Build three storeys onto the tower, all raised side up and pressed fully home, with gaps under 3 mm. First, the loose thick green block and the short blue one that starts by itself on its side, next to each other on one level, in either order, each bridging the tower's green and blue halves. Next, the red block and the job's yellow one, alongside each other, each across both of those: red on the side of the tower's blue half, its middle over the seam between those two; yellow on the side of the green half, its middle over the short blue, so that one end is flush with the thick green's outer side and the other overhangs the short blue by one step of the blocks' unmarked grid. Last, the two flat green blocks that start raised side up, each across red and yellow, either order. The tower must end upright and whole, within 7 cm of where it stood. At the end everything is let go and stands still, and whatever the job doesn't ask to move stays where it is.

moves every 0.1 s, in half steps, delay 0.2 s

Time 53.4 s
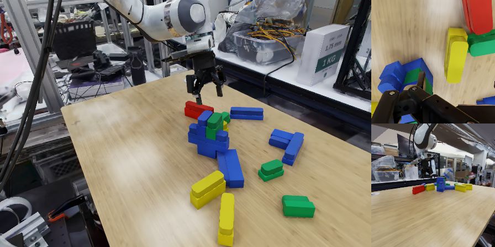C533 R516597421514597479581501558088e433486351

R508524492
R498504500
R496496500
R494496500
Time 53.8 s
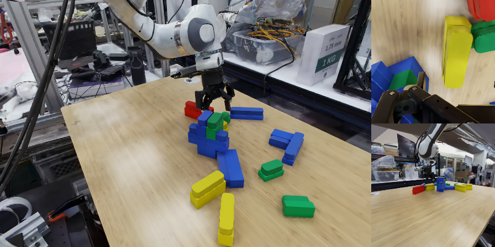C533 R519604418514597479582500557088e437490352

R494498498
R494498498
R494498498
R494498498
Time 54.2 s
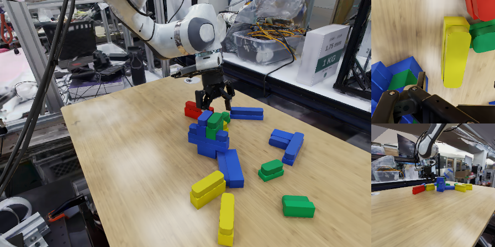C533 R519604418514597479583500556088e437490352

R494498498
R496498496
R496498496
R498496496
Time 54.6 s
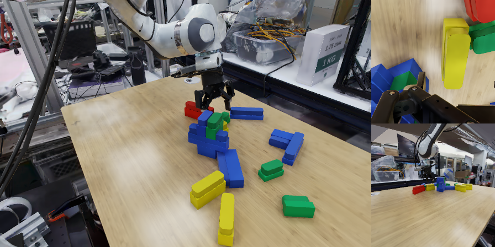C533 R519604419514597479583500555088e437490352

R496496496
R496498496
R496498496
R496500496
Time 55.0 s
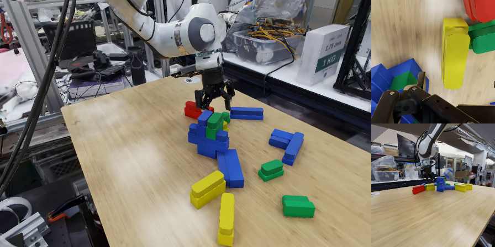C533 R519604419514597480583500555088e437489352

R498500496
hold
hold
hold
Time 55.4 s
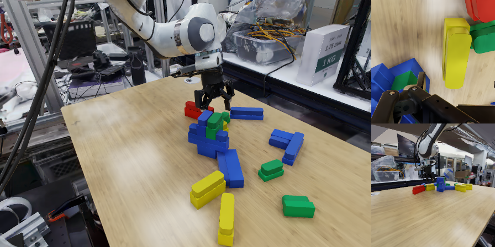C533 R519604418514597479583500555088e437489352

hold
R504510498500500500470
R506522498500500500470
R510538498500500500473
R514550497500500500483
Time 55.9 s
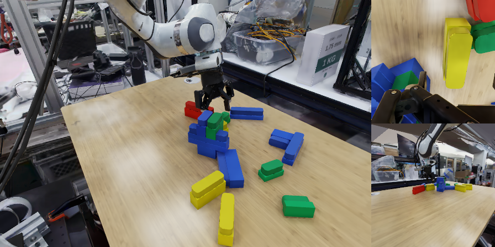C533 R518604418513597479583500555075e437489352

R516556499502500498493
R518560503
R516554503
R514544503
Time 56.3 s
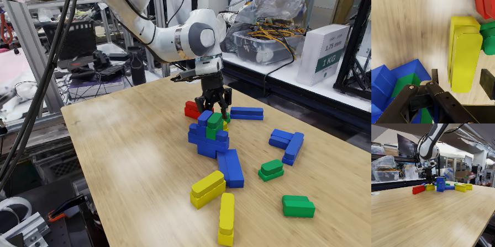C533 R518609416512597478584502555058e438490352

R514532505
R514522507
R514516509
R517514511
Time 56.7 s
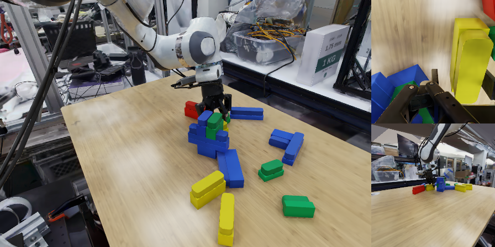C533 R518613415512597478584502555058e439492353

R516514509
R516514509
R514514507
R512512505
R508508506
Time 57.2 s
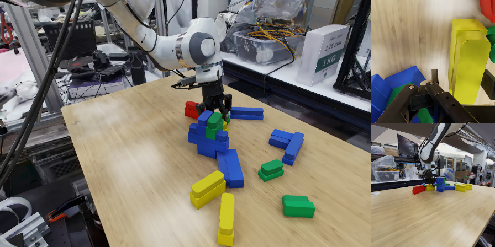C533 R519614416513597479583500555058e439492353

R506502506
R504498506
R502496504
hold
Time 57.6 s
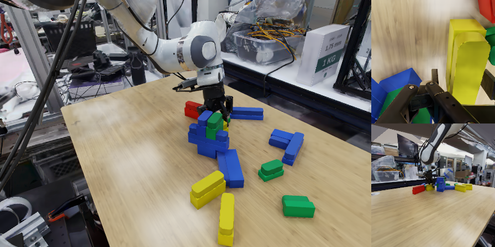C533 R520615416514597480583500555058e439493353

hold
hold
hold
hold
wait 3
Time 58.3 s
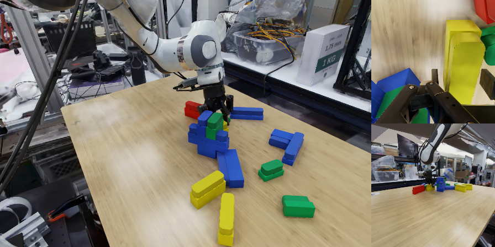C533 R520615416514597480583499555058e439493353

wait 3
R498500498498500502460
R498498500498500502460
R500498502500500500462
R500498504500500500472
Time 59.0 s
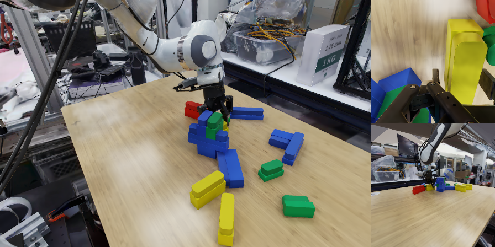C533 R520615416514597479583500555046e439493353

R500500502500500500482
R500500502500500500487
R500480500500500500487
R500460500500500500487
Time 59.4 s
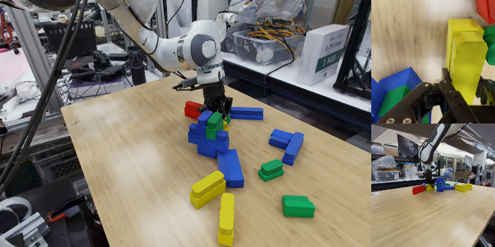C533 R520614416514597479583500555031e439493353

R500422500
R498388498
R492350492502494502490
R487326487502490502490
R475322469502476504490
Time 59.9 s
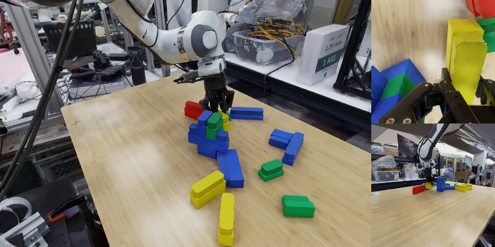C533 R522603417515596478584499554031e437489351

R464328452502464506490
R449364424502448508490
R437398399502438508490
R435458391502436506490
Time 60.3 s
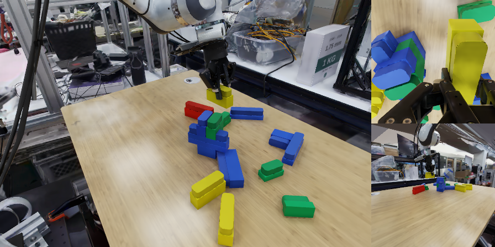C533 R522578415518596481576499565031e431478344

R437502397504438504490
R448536422504452500490
R458550448504466500490
R469536471504478498490
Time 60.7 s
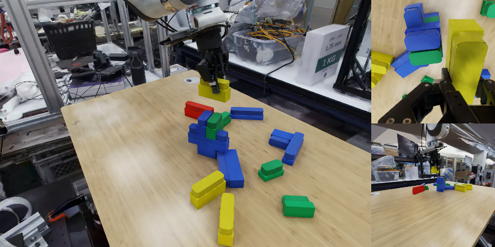C533 R516574402519597485557501582031e424468334

R477518487506484498490
R486500493506488498490
R490492492506490498490
R492488492506490498490
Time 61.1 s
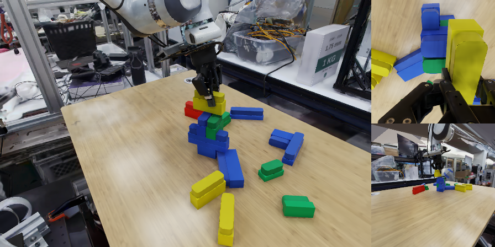C533 R513579399520597486553502585031e422466332

R492490492506490498490
R492492490504492498490
R494496492
R496498496
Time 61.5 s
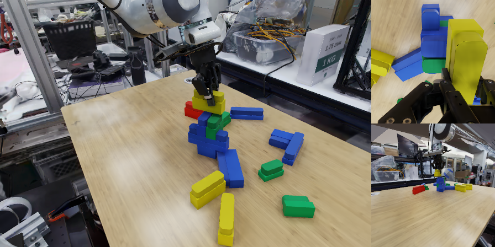C533 R513578398521597489550499587031e421465330

hold
hold
R502504502
R504502502
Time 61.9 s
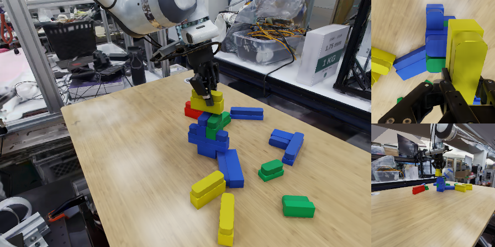C533 R512578398522597489549499587031e420464329

R504502502
R504502502
R504502502
R504502504
R504502504
R504502504
R504502504
R504502504
R504502504
R504502502
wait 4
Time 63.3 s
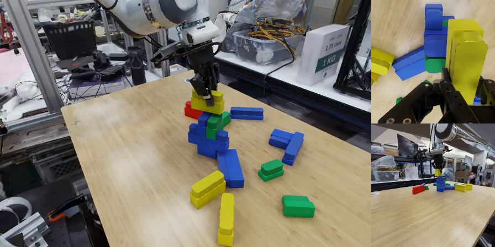C533 R512578398522597489549499587031e421464329

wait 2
R502506500
R504514500498502500490
R504520500
R502522498
R500518498
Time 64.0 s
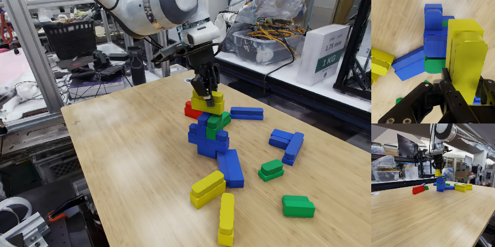C533 R512579398521597489548499587031e421465330

R498514500
R500508500
R500504502
hold
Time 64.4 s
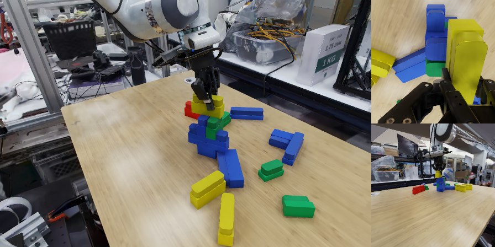C533 R512582398521597488548501587031e422465330

hold
R500506502
R498508500
R498512500
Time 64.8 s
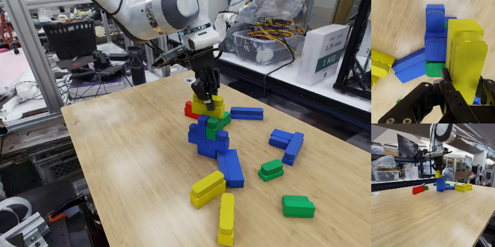C533 R513582398521597488549500587031e423466331

R496512498
R496514498
R496514498
R496518498
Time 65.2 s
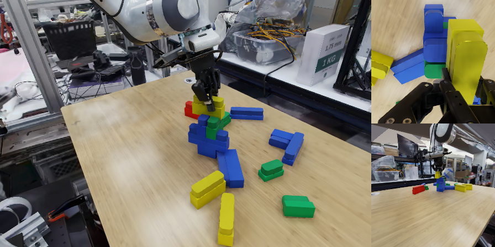C533 R513583398521597488549500587031e423466331

R496522498
R496524498
R496524498
R494524496
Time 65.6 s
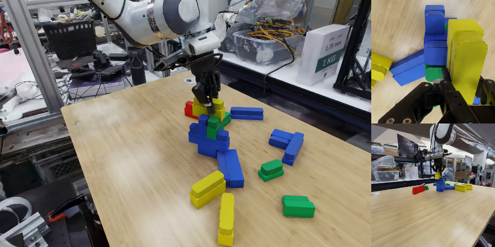C533 R513585398521597488549500587031e424467332

R494526496
R494522496
R496518496
R494518496
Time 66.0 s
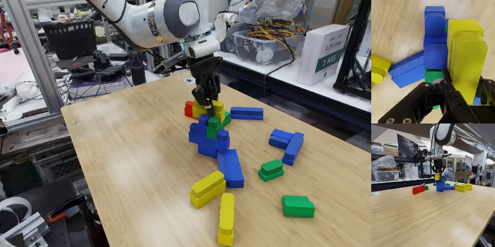C533 R513586398522597488549500587031e424467332

R494518496
R494518496
R494518496
R494518496
R494518496
R494514496500500500527
R494510496500500500527
R494506496500502500527
R496494496500502500517
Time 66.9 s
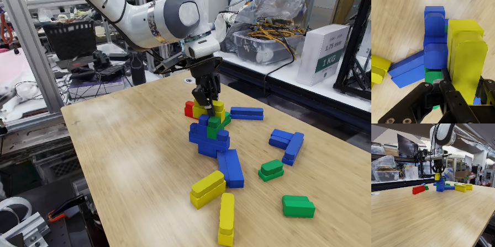C533 R513587398522597488549499587040e424467332

R496464498502500500509
R496440498
R497398512504502504500
R493364522507502512500
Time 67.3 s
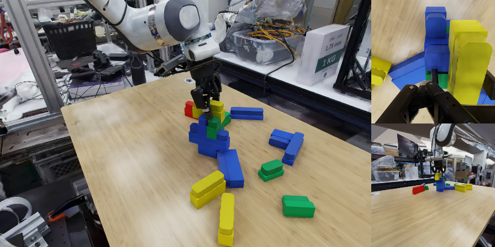C533 R513587398522597489550499587058e424467332

R491384568513506527500
R487420615522506539500
R491494645524504545500
R499560658524504547500
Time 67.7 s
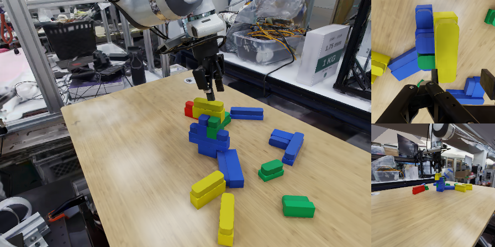C533 R514571405516599494554496584058e424467332

R507616652522502545500
R513646644520502545500
R511648620518500539500
R511636602518500533500
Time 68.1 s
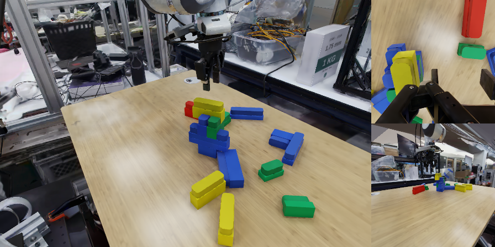C533 R513582425498600505558497581058e434478341

R505602574513498525500
R502572552511498520500
R500530536511496514500
R495502526508496510500
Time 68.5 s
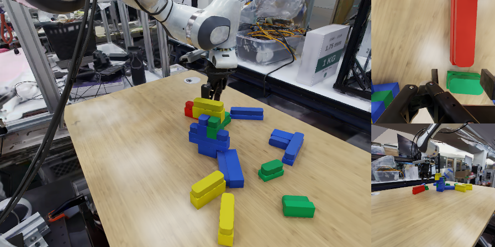C533 R515604435487599509560501580058e444494349

R493484522508496508500
R491478518508494508500
R489478517506494508500
R487482513506494510500
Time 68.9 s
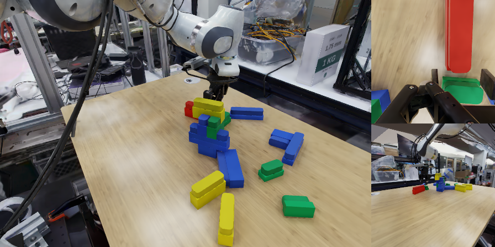C533 R516606437486599510561500580058e446498350

R488486509504496508500
R492492504502498506500
R494496500
hold
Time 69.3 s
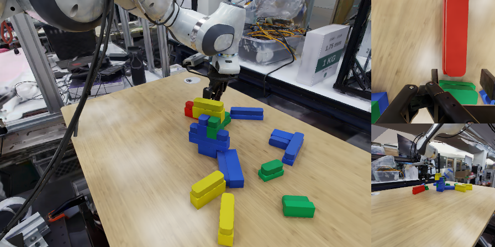C533 R515604438483598513559499581058e447498350

hold
hold
hold
hold
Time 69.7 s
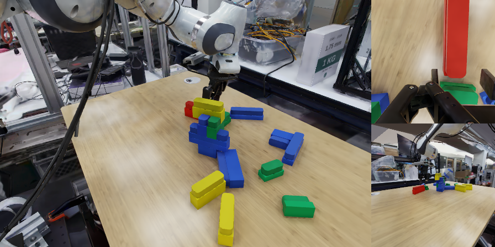C533 R514604438482598513559500581058e447499350

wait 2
R500514504
R500528506
R498548510
R499560514
R499564516
R501562516
R501548514
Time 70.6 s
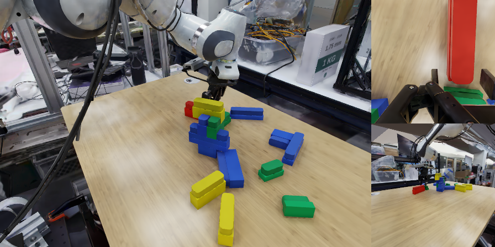C533 R513611438480597512559502581058e448502351

R501534512502500494500
R504518510502500494500
R506508510504500494500
R506502510504500494500
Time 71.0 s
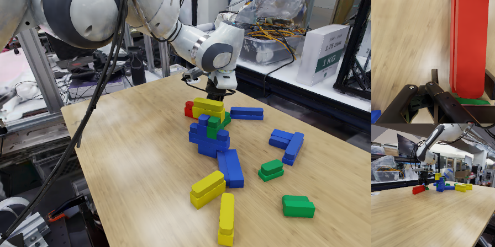C533 R512618438480597512559503581058e449505352

R506502510502500494500
R504502508
R504502508
R504502506
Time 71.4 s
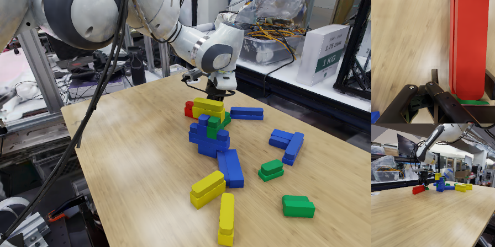C533 R512618439480597512559502581058e449505352

R502502504
R502504498
R502504496
R502502494
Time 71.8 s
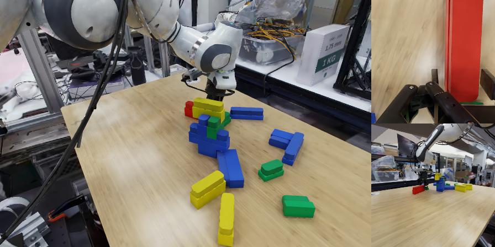C533 R512617440482597513559500581058e449505352

R502502494
R502500494
R502500496
hold
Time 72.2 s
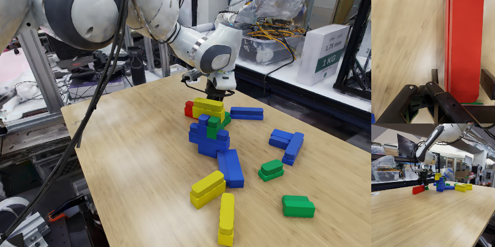C533 R513618440482598513559500581058e448505352

hold
hold
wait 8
R498498498500500500460
R498496498500500500460
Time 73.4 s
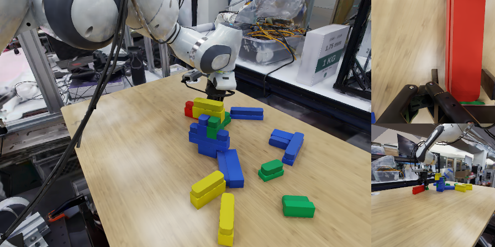C533 R513618440482598512559500581058e448505353

R498496498500500500462
R498496498500500500472
R498496498500500500482
R498496498500500500486
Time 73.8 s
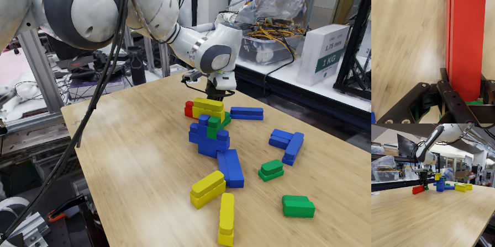C533 R513618440482598512559500581032e448505352

R498472498500500500486
R500450496500500500486
R499408488
R497374476500498502490
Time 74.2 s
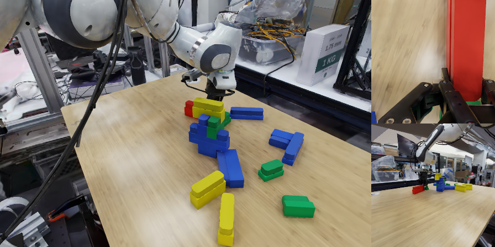C533 R513616440483598513559500581032e448503352

R496346448
R495330424498496506490
R495334394498494506490
R492344372498490506490
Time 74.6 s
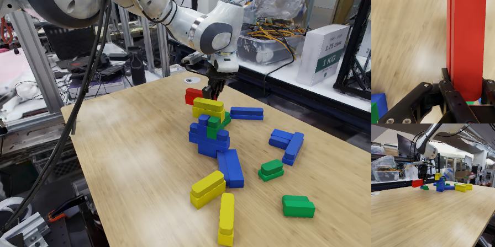C533 R515597437485598513559498581032e444493347

R491368352498488508490
R489386340500486508490
R488414328502486508490
R488434322502484508490
